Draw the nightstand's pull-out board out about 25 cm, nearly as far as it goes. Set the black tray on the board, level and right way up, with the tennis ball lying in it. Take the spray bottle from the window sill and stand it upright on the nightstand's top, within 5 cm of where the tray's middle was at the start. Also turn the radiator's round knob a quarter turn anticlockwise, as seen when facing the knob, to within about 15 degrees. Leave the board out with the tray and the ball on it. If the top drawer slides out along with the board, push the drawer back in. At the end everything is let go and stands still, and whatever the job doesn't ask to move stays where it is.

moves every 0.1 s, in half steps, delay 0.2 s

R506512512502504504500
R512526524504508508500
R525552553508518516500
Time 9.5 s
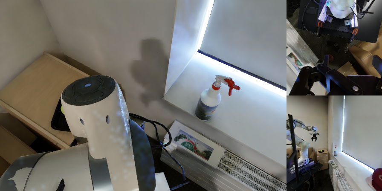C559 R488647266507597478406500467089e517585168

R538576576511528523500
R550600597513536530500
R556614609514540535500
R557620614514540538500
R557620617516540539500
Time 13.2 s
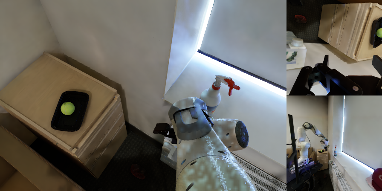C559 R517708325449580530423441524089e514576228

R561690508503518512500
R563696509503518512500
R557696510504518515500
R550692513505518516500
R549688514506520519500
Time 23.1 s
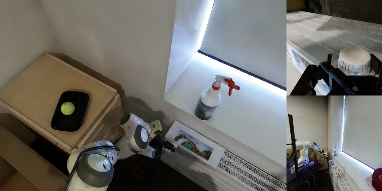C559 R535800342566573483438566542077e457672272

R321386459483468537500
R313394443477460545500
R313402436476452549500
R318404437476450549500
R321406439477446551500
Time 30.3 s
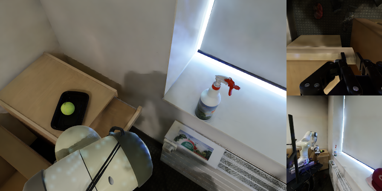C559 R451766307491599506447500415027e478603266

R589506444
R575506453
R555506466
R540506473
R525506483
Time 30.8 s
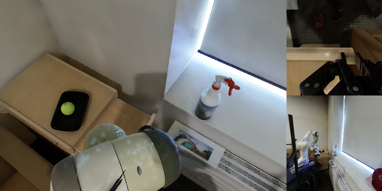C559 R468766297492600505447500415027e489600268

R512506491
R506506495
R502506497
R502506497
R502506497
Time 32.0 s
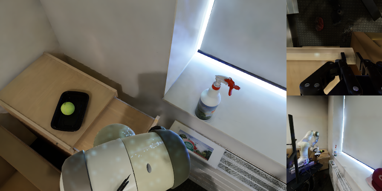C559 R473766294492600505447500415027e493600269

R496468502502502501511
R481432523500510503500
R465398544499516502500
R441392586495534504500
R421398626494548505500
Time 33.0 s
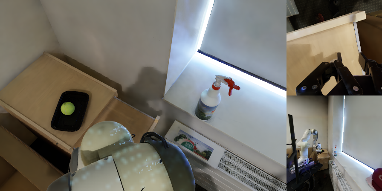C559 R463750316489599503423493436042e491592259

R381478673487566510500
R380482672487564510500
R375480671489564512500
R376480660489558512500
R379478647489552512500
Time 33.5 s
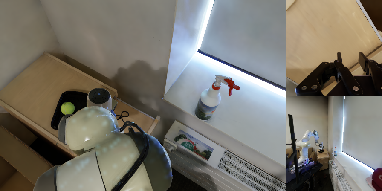C559 R449744345485599502405486474042e484599264

R389478622492542511500
R398478604493536510500
R409480579494526508500
R418478561495520506500
R427478538498512506500
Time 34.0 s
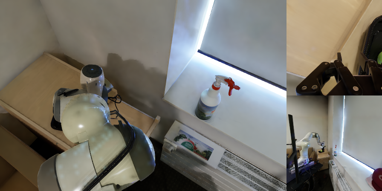C559 R438742368482598502402482504042e478611273

R433478523498506506500
R440478510
R442478504
R443476503
R443476503
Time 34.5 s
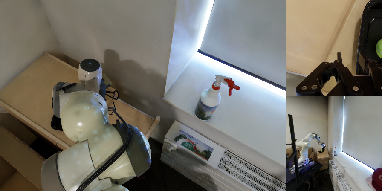C559 R435743374481598502402481511042e476616275

R450480503
R466488502
R486498502
R500504503
R510504503
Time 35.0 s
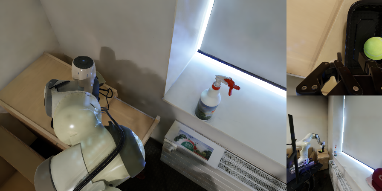C559 R428739374479598502403479511042e474617274

R509502502
R503498500
hold
R498496499
R500496497
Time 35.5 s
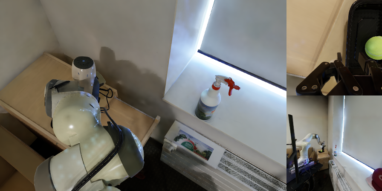C559 R429740374479598502403479512042e473618274

hold
R500498497
R498498496
R498498496
R498498496
R500496497
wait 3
R498510499
R493522500
R489546502
R485570504
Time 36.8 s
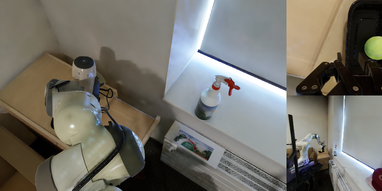C559 R428740374479598502403479512042e473618275

R485582506
R484586515
R486572519
R486556522
R489536522
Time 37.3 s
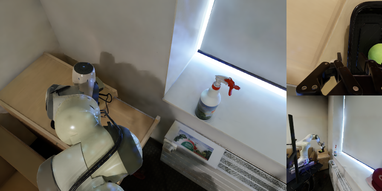C559 R426749372479598500403479511042e472622276

R492522521
R493514520
R495512516
R498514513
R498514509
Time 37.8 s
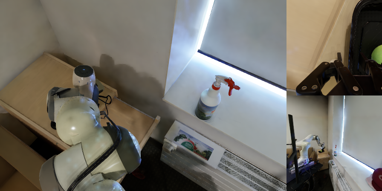C559 R425753373479598500403479511042e471626278

R499510504
R499504502
hold
R500496500
R501496498
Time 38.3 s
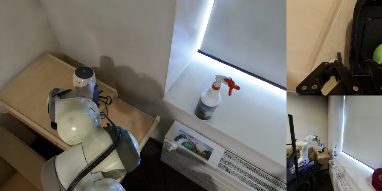C559 R425755375479598502403479512042e471629278

R501496498
R502498497
R502498497
R502498497
R502498497
R502498497
R502498497
R502498497
R502498497
R502498497
R502498497
R502498497
R502498497
R502498497
R501498496500500500460
R501498496500500500460
R501498496500500500460
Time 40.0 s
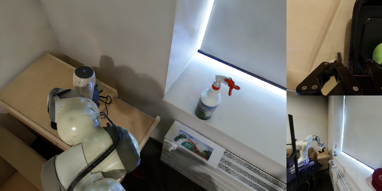C559 R425755375479598502403479511042e471629278

R501498496500500500473
R501498496501500498488
R502500494501500498488
R501488496501500498488
R502476497
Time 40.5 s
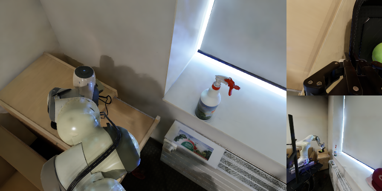C559 R425754375478598502403478511012e471628278

R501462498
R502450501
R500452500
R500460500
R501474498
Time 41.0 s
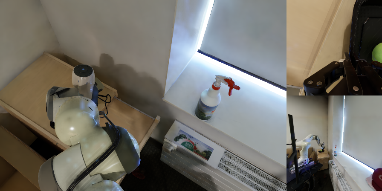C559 R425750375479598503403478511011e471625277

R501488498
R501496498
hold
hold
R498496503
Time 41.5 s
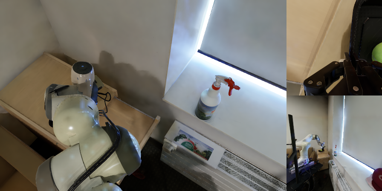C559 R425747374478598503403478511011e472622276

R498496503
R499496504
R499498504
R500498503
hold
hold
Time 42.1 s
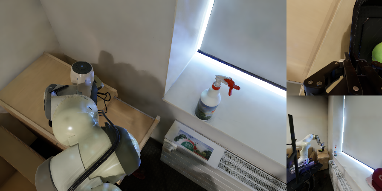C559 R425746374479598503403478511011e471622276

hold
hold
hold
hold
hold
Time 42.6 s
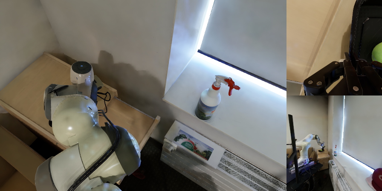C559 R425746374479598503403479511011e471622276

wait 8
R512502494500502500490
R526504485500506500490
R556504464500512500490
R582502446500518500490
R610496422500526503490
R629488404499532504490
R639482389499534504490
R645480381500532503490
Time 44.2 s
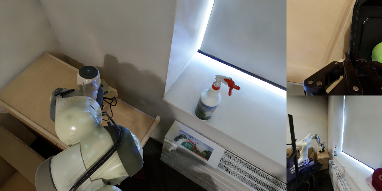C559 R435749370481598504404481520011e474618274

R645480378502532504490
R643480377503530502490
R639484379503530502490
R634488383503528502490
R605510401503522502490
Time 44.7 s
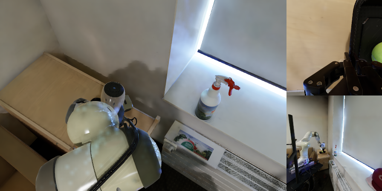C559 R460749354482598507411480541011e481604269

R581530421503516502490
R548548446504510501490
R525560466503504500490
R514560481
R510560490e517538538
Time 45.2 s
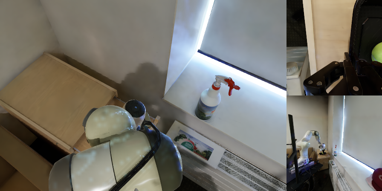C559 R476753341481598509417479552011e489600267

R510550497e518534533
R509540504
R511526506
R511516506
R509510504
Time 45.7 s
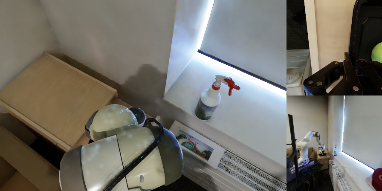C559 R477762339482598509417480552011e490604272

R509510502
R509510502
R508510499
R507508498
R507506498
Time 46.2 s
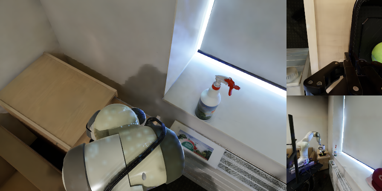C559 R477762340482598510417479551011e491605273

R505506496
R504504498
R504504498
R504504498
R504504498
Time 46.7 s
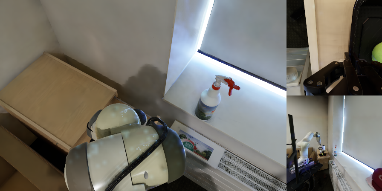C559 R478763340482598511417479551011e492606273

R502504497
R502504497
R502502497
R502502497
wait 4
R501502498500500500534
R501500498500500500534
R505482496500500500534
R505458496500500500525
R527416497502502497512
R546378495503504492500
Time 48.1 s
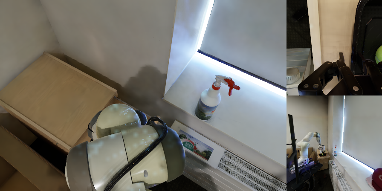C559 R479765339483598510417480552039e492606273

R590378492503510480500
R622388486501516471500
R644404487503520465500
R651420488504522461500
R647414500509522462500
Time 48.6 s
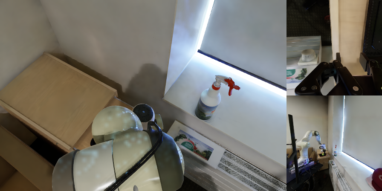C559 R498753342497599514418489557045e488600267

R640404509513522460500
R627386520519522461500
R618376525523520462500
R606366529526520465500
R599360528528518466500
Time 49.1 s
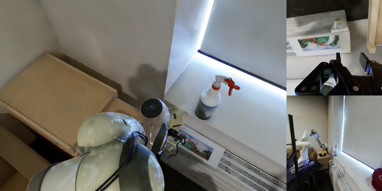C559 R529736345526595520427506568045e479596260

R585352526528518469500
R575348523531518471500
R560354517529516474500
R549364511528514479500
R538388506523512482500e461502459
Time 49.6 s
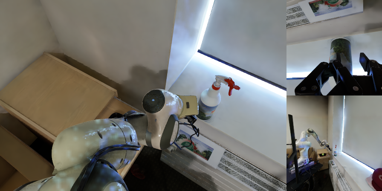C559 R548708353547582533436506577045e469596251

R532408501520512487500
R522438494514510491500
R517460490509508494500
R509482484505506496500
R505496484
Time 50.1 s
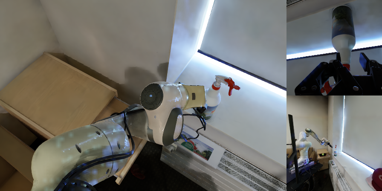C559 R555687357557571542441500580045e462596245

R501504481
R500508480
R499508482
R499508482
R499506484
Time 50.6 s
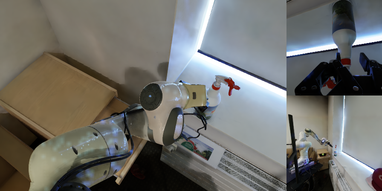C559 R556685357558569543441499581045e461597245

R498504489
R499504494
hold
hold
hold
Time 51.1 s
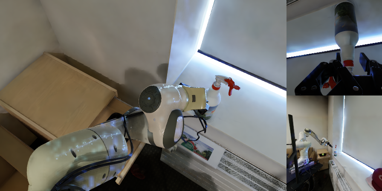C559 R556686355559569542443499582045e460597244

hold
R510508513499500502528
R524516525499500502528
R543528542499500502528
R559536561500500503515
R568538576
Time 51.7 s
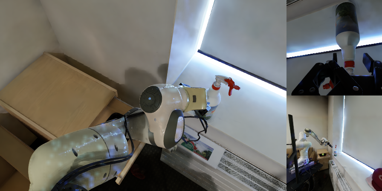C559 R557687355559569541443500582064e462597245

R571538582
R563530576
R554526568
R541518555
R531514548
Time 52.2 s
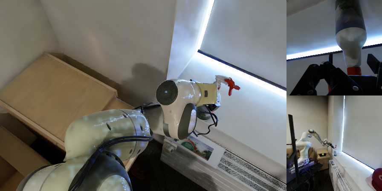C559 R569694364559570540444499583073e471600258

R520510537500494497500
R511508528500494497500
R506506522500496497500
R505506521
R505504521
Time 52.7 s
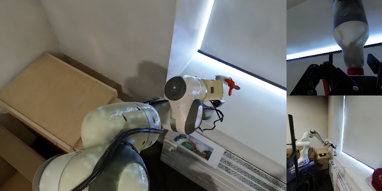C559 R573695368558570541444498583073e476601263

R506504519
R505504516
R507504510
R505502506
hold
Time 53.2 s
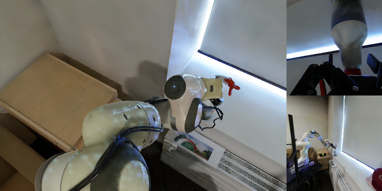C559 R573696370558570541443499582073e477602264

hold
R497498498
R497498498
R497498498
R497500498
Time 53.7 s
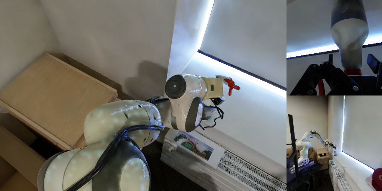C559 R574696371559569541443500582073e477603265

R495500496
R494500498
R497500498
R497500498
R497500498
R497500498
R497500498
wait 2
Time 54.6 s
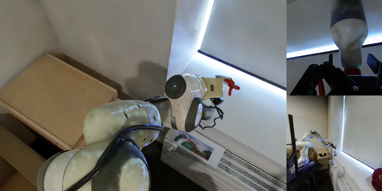C559 R574696371559570542443499582073e477603265

R501500496
R501500496
R501500496500500500460
R500500497500500500460
R500500497500500500460
R500498497500500500460
R500500497500500500460
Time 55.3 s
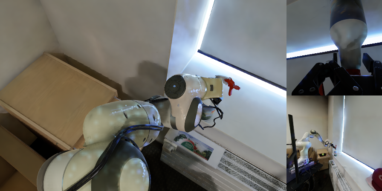C559 R574696371559570542443499582050e477603265

R500500497500500500460
R500488497500500500460
R500476497
R500464497
R500450500
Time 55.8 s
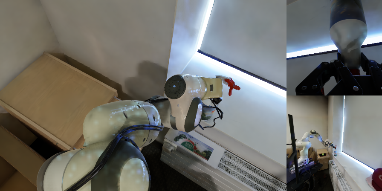C559 R574696371559569542443499582042e476603265

R499450502
R498454503
R498468503
R498476503
R498482503
